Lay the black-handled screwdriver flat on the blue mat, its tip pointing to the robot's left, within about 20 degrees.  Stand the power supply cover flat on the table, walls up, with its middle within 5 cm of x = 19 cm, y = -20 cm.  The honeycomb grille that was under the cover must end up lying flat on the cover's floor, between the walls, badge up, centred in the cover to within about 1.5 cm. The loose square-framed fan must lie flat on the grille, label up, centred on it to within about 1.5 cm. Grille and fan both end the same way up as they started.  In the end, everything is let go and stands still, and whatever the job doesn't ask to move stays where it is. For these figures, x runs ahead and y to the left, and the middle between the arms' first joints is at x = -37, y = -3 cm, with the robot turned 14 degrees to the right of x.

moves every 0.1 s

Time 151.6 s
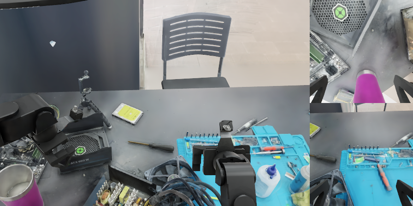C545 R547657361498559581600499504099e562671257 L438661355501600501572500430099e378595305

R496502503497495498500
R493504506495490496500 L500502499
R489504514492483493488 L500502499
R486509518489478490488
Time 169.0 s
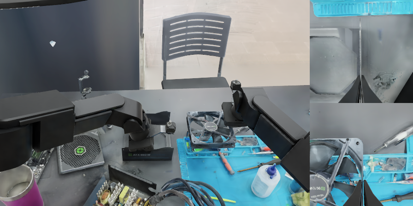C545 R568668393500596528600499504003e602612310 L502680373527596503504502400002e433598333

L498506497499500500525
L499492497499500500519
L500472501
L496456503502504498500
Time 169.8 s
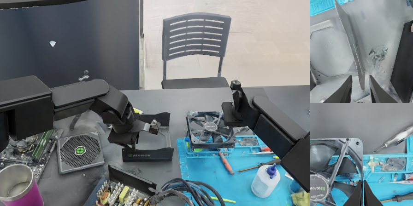C545 R568668393500596528600499504003e602612310 L487672370526597499471507405025e422590332

L440491503508528497500
L446485503507529496500
L450482503508530495500
L452484501508530495500
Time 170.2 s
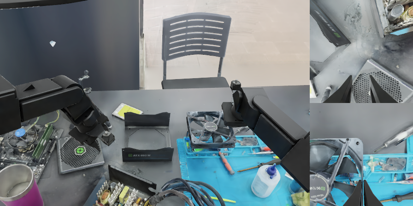C545 R568668393500596528600499504003e602612310 L464672371529596498433519428025e408586327

L446490497508531498500
L444499495506526499500
L445504496504521500500
L445511501504517500500
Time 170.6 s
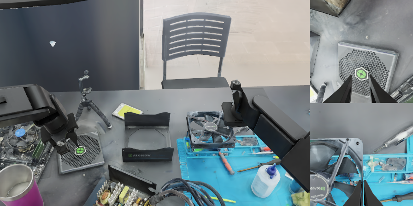C545 R568668393500596528600499504003e602612310 L444675369530595494411526462025e398580323

L447515504504514500500
L458518508503505501500e483516490
L470521505e488522492
L492520500499497497500
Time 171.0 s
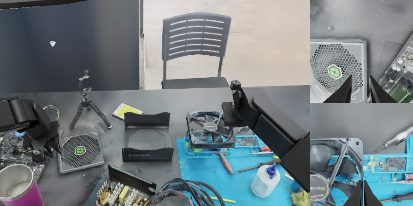C545 R568668393500596528600499504003e602612310 L430684370528596493408525471025e394585320

L498511503
L499500508
L502497507
L505497505
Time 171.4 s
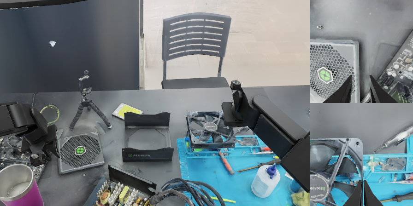C545 R568668393500596528600499504003e602612310 L428687370528596493408525470025e394588320

L506496504
L506495505
L505494505
L505494505e497501498
L505494505
